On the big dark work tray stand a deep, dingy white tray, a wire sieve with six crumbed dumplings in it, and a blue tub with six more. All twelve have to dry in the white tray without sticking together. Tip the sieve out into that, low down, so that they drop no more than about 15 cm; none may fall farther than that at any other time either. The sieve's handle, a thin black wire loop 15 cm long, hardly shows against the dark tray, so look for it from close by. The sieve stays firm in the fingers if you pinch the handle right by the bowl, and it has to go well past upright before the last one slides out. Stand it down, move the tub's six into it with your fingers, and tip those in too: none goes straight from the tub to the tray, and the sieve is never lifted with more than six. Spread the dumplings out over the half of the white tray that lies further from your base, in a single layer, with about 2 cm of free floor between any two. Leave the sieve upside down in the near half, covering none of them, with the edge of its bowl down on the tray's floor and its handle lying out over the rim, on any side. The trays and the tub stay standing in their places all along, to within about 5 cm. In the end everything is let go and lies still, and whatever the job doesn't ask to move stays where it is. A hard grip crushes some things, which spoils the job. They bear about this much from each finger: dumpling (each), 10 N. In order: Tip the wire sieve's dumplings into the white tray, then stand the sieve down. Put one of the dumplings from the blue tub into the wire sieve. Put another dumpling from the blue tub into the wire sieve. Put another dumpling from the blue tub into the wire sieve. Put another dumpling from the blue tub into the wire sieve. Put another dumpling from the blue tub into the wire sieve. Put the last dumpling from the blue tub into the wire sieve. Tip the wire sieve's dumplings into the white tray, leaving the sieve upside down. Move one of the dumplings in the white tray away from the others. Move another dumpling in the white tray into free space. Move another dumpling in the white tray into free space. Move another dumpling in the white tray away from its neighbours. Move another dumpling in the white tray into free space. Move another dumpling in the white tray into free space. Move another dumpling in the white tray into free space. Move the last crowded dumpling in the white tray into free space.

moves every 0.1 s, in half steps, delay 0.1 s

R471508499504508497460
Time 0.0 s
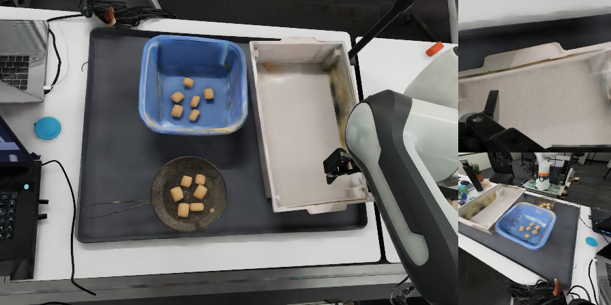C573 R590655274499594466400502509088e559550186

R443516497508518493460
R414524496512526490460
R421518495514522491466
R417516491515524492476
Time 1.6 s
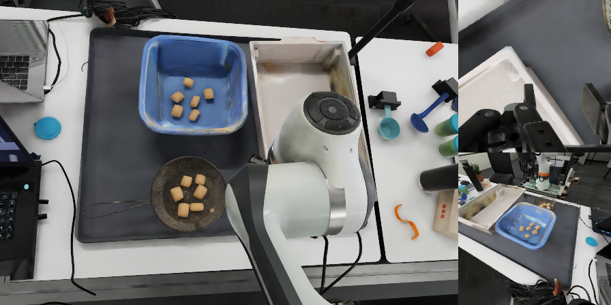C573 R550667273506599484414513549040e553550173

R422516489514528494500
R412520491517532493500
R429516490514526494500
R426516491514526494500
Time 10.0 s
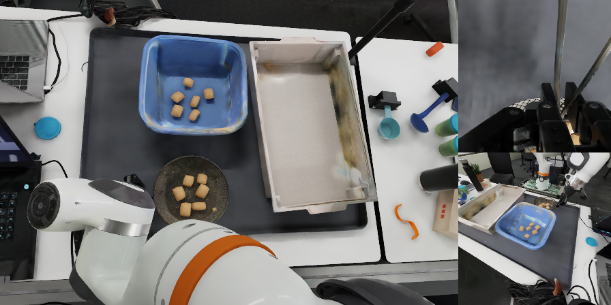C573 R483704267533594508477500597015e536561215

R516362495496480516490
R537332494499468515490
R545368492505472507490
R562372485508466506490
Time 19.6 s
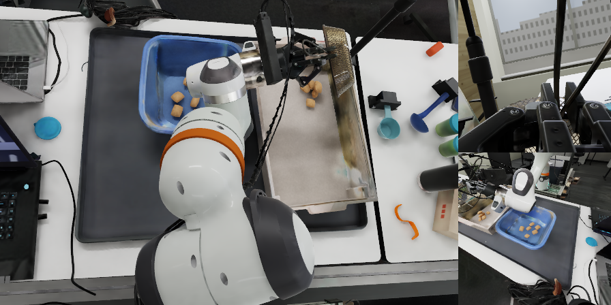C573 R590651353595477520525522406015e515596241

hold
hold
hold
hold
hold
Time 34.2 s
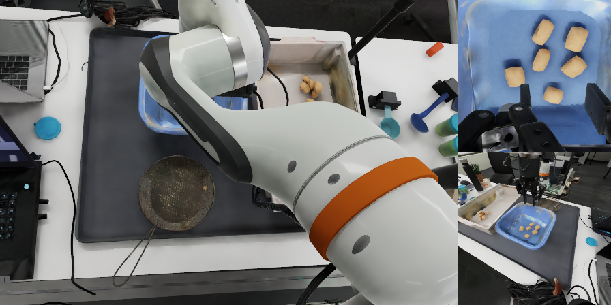C573 R509668336501600501400501500046e550565226

R498488521496492503500
R496490516497494501500
R496490512497494501500
R495490509497494501500
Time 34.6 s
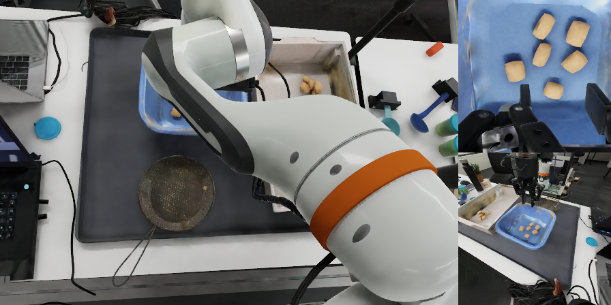C573 R509667338500600500400500499046e550566228

R496490507497494501500
R495490506
R495492506
R494494503
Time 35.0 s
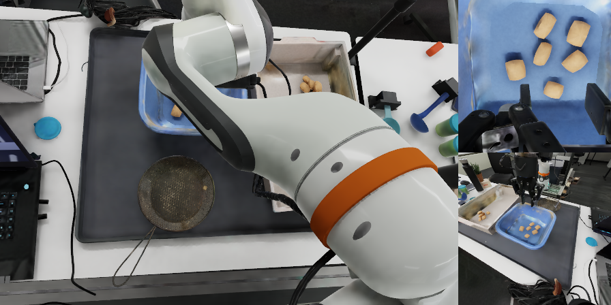C573 R510667338500600500400500497046e550567228

R495498502
R496500500
hold
hold
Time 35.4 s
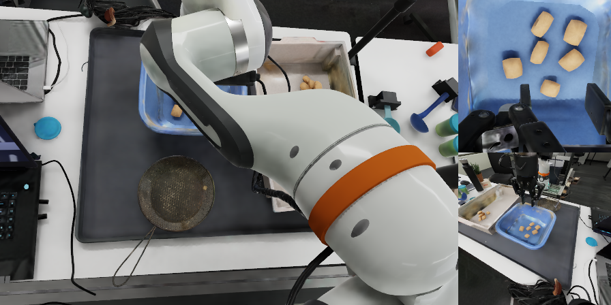C573 R509666339500600499400500496046e550567229

hold
hold
R501530503500508500488
R500560504500516500488
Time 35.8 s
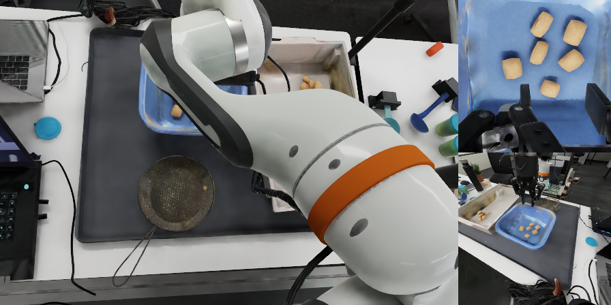C573 R509666339500600499400500496045e550567229

R498586508502524501492
R494580511503524499500
R494586511505526498500
R495588513505528498500
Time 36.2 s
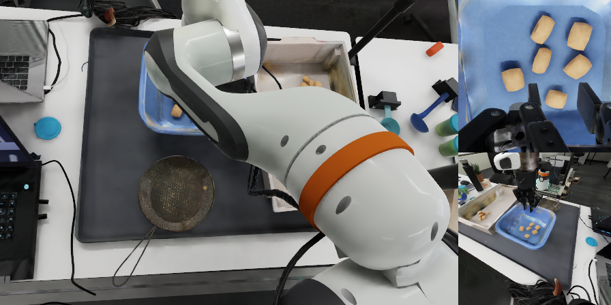C573 R509676339499600496400499504034e550570233

R497590514508530497500
R500578513506524497500
R502572513507522495500
R502560513507520495500
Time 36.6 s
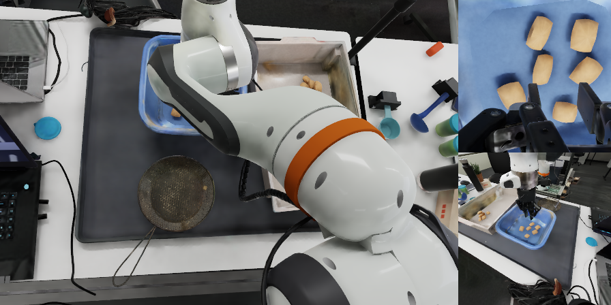C573 R508689340498600496401499515035e549575237

R502552514509518496500
R500544513509516496500
R501536512509514496500
R501530512509512496500
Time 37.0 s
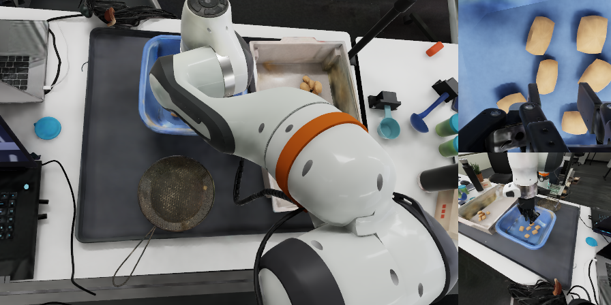C573 R508696340498600496403499522035e548578240

R501524512509512496500
R501522512508510497500
R501522512506510497500
R501524512506510497500
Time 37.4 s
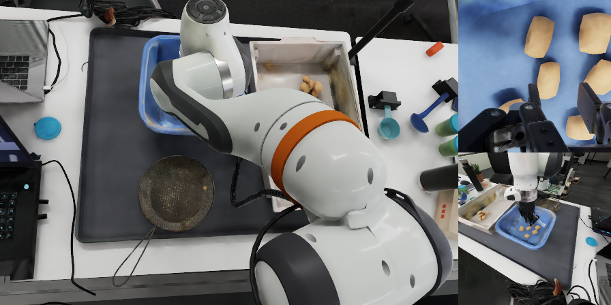C573 R508700340498600496403500526035e548580242

R501520512508508497500
R498514512508506497500
R500508513509506496500
R501502512509504496500
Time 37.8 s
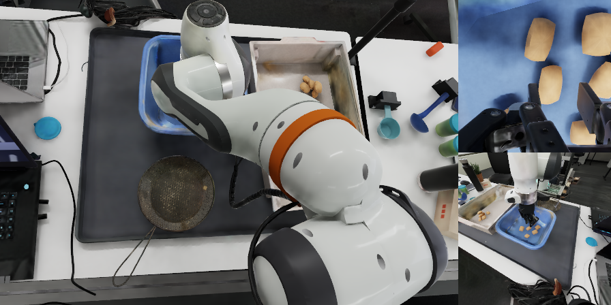C573 R508702340498600496404499528035e548581242

R501500512509504496500
R499500511508504497500
R499502506505504498500
hold
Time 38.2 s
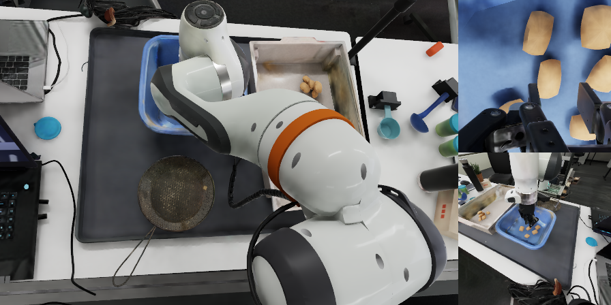C573 R508702342499600498404500529035e547581242

R501504498
R500502496
R500500496
R500500496
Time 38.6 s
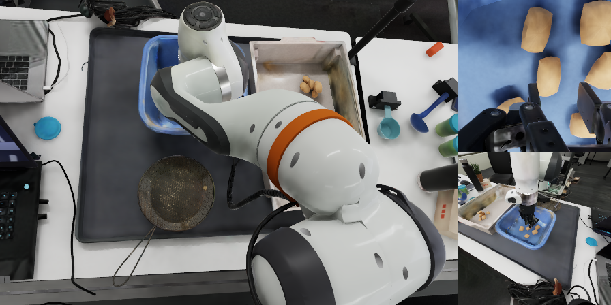C573 R508703342500600500405500530035e547581243

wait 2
R501496498
R501496498
R501496498
R502510496
R505522496
R505530496
R504526497
R502528501
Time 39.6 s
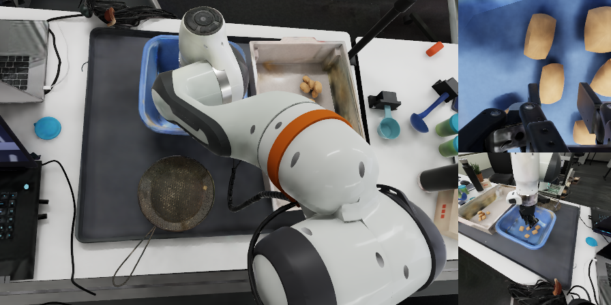C573 R508705341500600499405500530035e548581243

R500526504
R500526504
R502526505
R502526505
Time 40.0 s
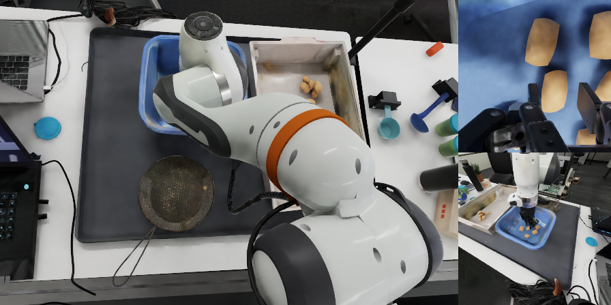C573 R508707341499600499405500530035e548582244

R502524505
R501522507
R503518508
R503514508
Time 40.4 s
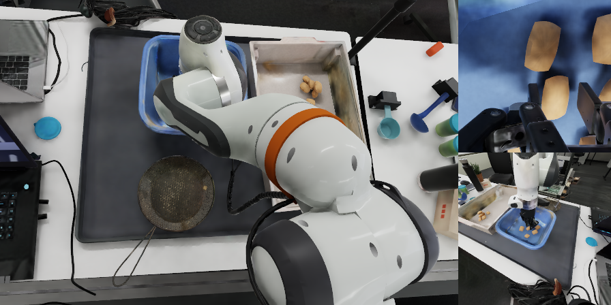C573 R508710340499600499405499530035e548583244

R503510508
R504508509
R503508508
R503506508
